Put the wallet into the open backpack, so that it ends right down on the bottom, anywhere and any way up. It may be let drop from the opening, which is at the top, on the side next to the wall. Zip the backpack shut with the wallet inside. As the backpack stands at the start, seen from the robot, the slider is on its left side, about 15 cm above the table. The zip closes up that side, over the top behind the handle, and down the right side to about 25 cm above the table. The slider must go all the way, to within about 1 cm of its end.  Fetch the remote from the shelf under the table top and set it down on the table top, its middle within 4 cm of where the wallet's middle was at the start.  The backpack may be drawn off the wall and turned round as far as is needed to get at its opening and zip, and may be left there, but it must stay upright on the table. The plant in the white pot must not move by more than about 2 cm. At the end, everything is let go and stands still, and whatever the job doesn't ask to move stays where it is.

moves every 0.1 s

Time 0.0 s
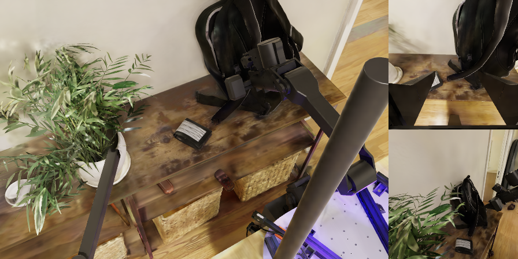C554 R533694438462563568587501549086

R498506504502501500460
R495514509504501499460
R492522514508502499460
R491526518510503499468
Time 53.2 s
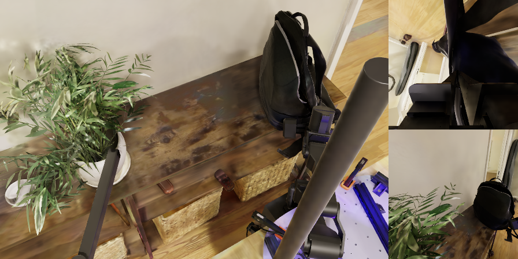C554 R594734427527551582404520520003

R500499503
R500500503
R501500504
R501500505
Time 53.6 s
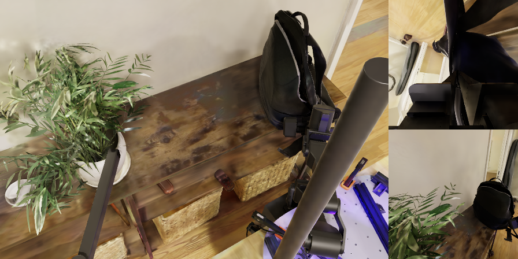C554 R595734429527551582404520520003

R501501505
R500500505
R500500504
R501500504
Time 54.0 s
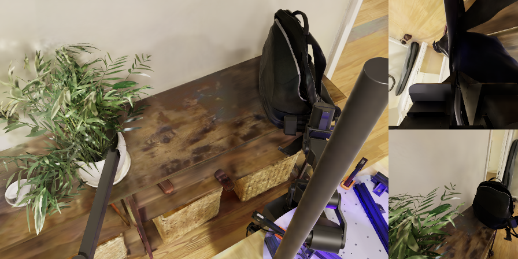C554 R595734430527551582404520520003

R501500505
R500500500
R500500500
hold
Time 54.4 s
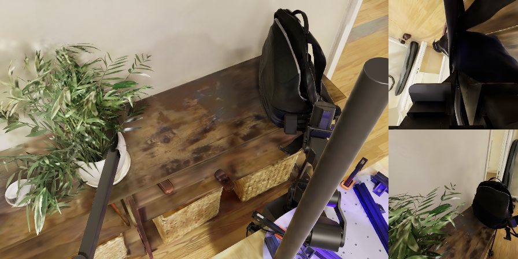C554 R595734431527551582404519519003

hold
hold
hold
R500499502
R500501503
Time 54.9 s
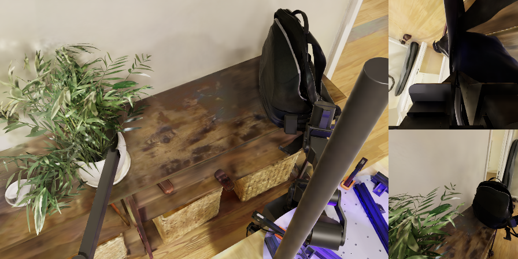C554 R596734431527551582404520520003

R501500504
R501499504
R501499504
R501500504
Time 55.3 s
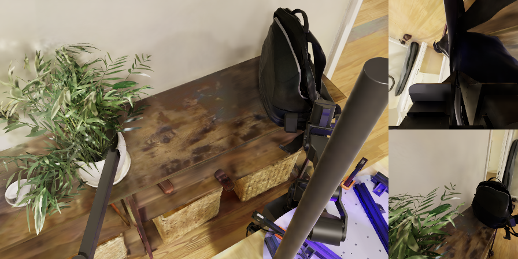C554 R596734433527551582404520520003

R501500505
R501500505
R501499504
R500500504
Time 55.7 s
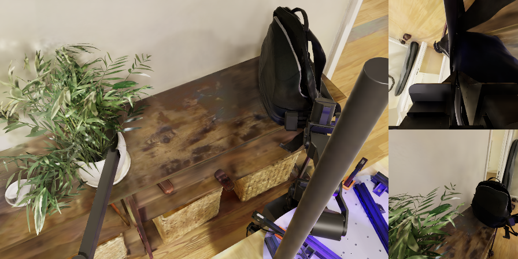C554 R597734434527551582404520520003

R501500504
R501500505
R501500504
R501500504
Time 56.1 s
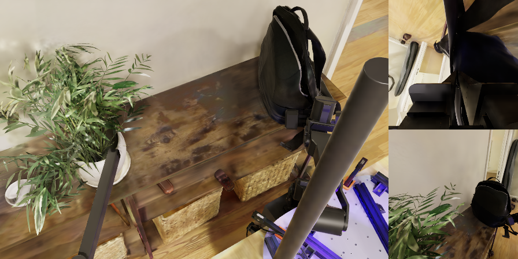C554 R597734436527551582404520520003

R501500504
R501499505500501500497
R500499503
R500499502
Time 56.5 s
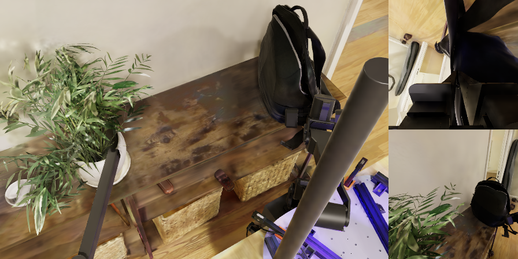C554 R597734437528551581404520520003

hold
hold
hold
hold
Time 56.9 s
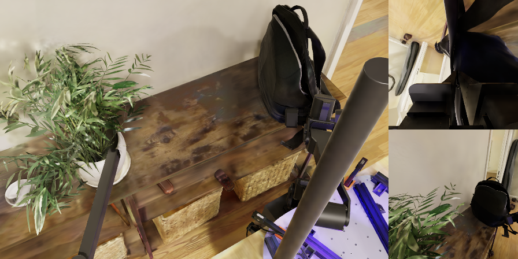C554 R597734437528551581404520520003

R499497496499498497497
R498492492498495493497
R498487487495492488497
R498485483493491485497
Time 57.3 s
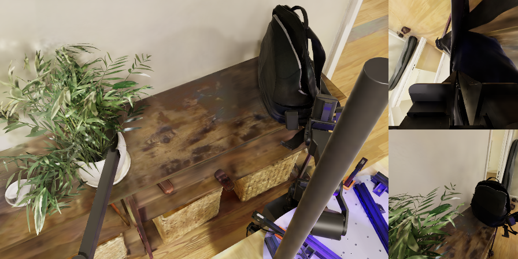C554 R596730434526551582405531511003

R499481481492490481497
R499478480491488478497
R500474484491485475497
R501472488490484473497
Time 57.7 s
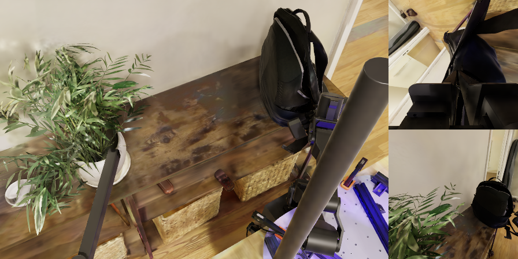C554 R596721428526553581419558488003

R501471492490484473497
R502469494491484473497
R501469497491483473497
R502469499491483473497
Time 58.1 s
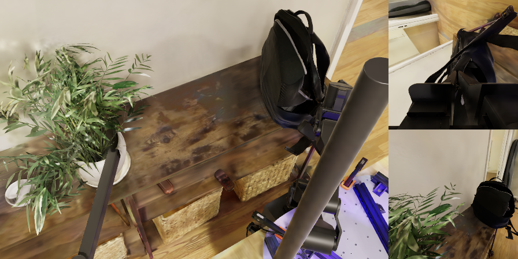C554 R596709426526553581451579463003

R503469501491484474497
R503468503491484475497
R508469504494491484497
R512469505498497493497
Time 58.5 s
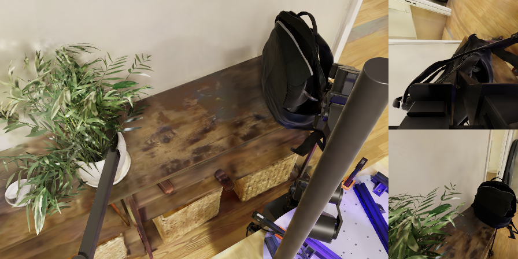C554 R598696427526554580482584449003

R523478502501504501497
R530486500502508505497
R535494500503509505497
R536499502504509504497
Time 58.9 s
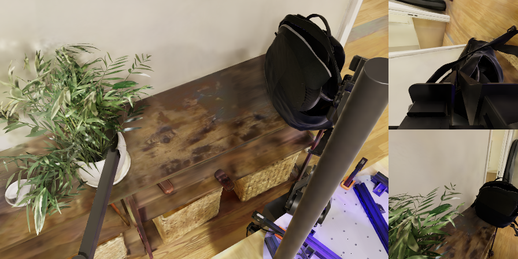C554 R610692428531553579472584454003

R536501505505507503497
R535500507505506502497
R534501510505504501497
R535501511505504500497
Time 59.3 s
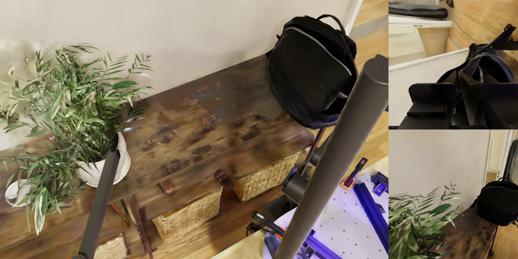C554 R624692431536549580466586463003

R533501513505503500497
R533500514505502499497
R531501515504502499497
R530500515503502498497
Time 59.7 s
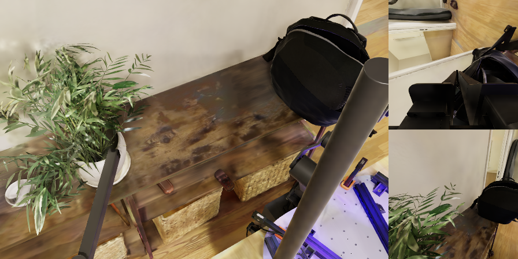C554 R637692437539543581466589469003

R525500513502501498497
R521501512502500499497
R515499509
R512499507
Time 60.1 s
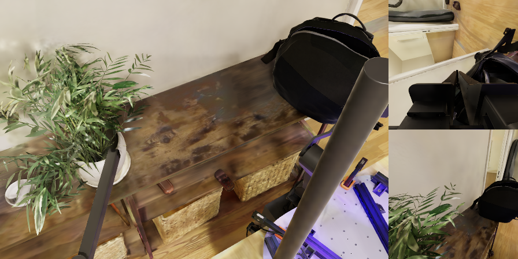C554 R645693441541541582467590472003

R506500504
R502500501
hold
hold
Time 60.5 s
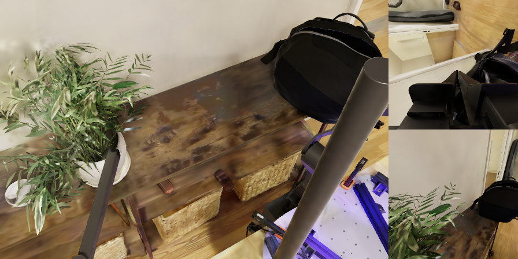C554 R646693442541541582467590472003

R498497501498498495497
R496494502496497491497
R493489503493493486497
R491486504491491482497
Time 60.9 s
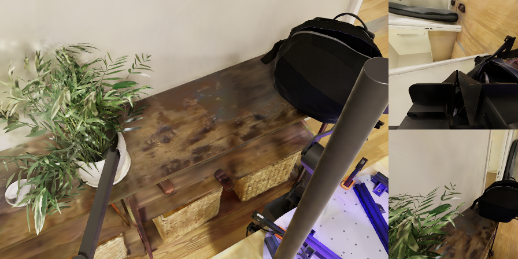C554 R645690442542540581482591464003

R488484505489489479497
R487484505487488477497
R486482506487488477497
R485480507488488477497
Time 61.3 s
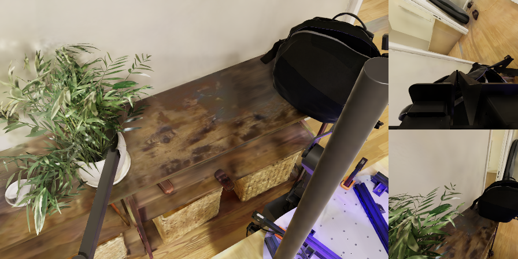C554 R640682445541541582518584449003

R483481507489489479497
R481482508489488480497
R482482507489489480497
R481483507490489480497
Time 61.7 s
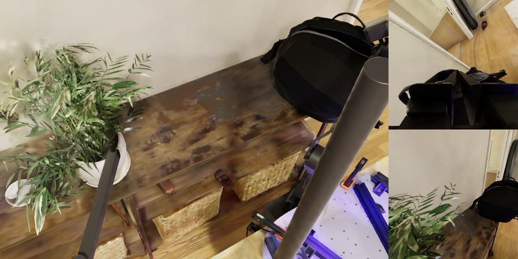C554 R633675448540542582548567443003

R479485508489489479497
R478486508489489479497
R477489509489489480497
R477490510491490482497
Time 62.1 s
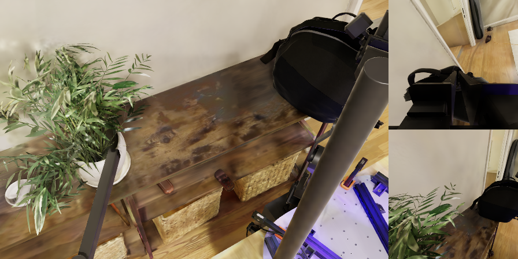C554 R624668451539541582572541445003

R477492511492490484497
R477494512492490486497
R476496513491490485497
R476498513491489484497
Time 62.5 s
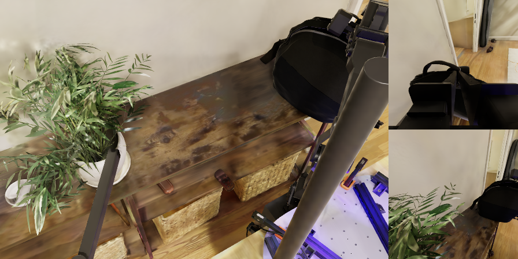C554 R615664456537541584586518453003

R476500513491488483497
R476502514491488483497
R477502515492488482497
R477504514492488481497
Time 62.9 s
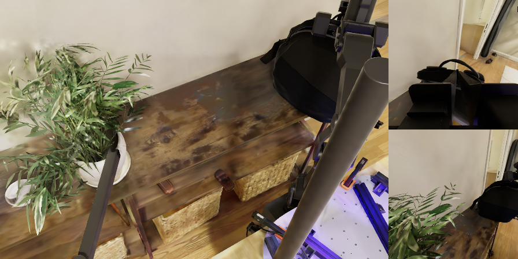C554 R605663461532540586594492468003

R477505514492489481497
R477508515492489482497
R478509515492489481497
R478512514492489480497
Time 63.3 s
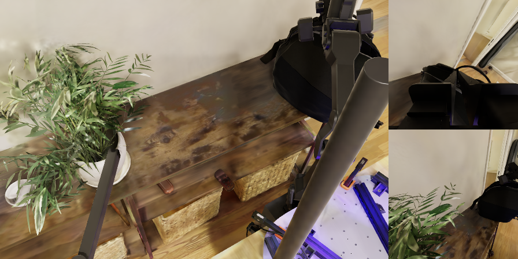C554 R595664467529540587592464485003

R478514512493489478497
R478516511493489478497
R479517512494490477497
R479519511493491476497
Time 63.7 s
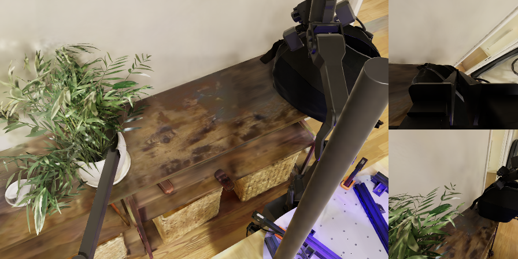C554 R586668472527536589577437502003

R481520512493491477497
R483522512493492479497
R483522513494491481497
R484524513494492481497
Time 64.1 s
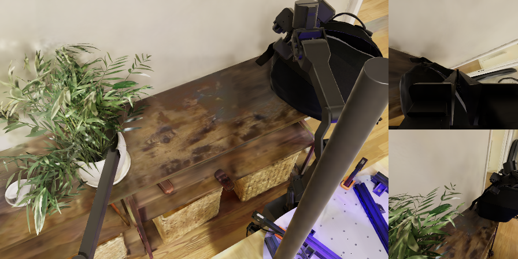C554 R578674476525534591555418515003

R487524513495492480497
R488525513495492479497
R489526513496493480497
R490527513496493481497
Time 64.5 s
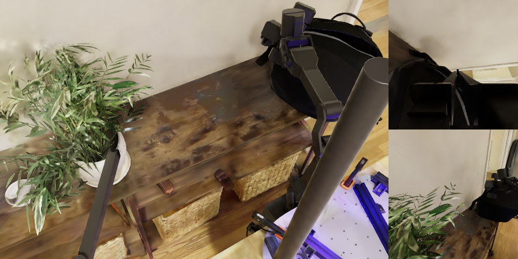C554 R572683481522531593528407524003

R493527513497494483497
R494527514497495483497
R496527513497496486497
R497527513498497488497
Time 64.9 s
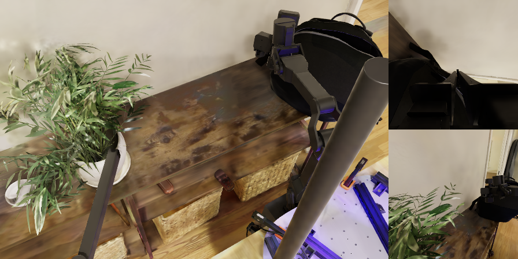C554 R568693486520528594506404527003

R499523511499498492497
R500519509498499493497
R502516508498500495497
R501516507499500497497
